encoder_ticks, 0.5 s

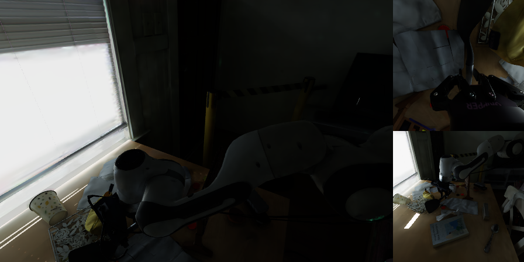R joints 29 70 10 -49 -19 125 133, 695 441 32, 17 -2 -99, 99 -1 17, 39. Camera 292 589 668, 58 -61 -54, -72 -70 2
2378,2844,2160,1496,1828,3469,3566,39

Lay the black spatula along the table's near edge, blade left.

2380,2847,2157,1496,1828,3485,3568,0
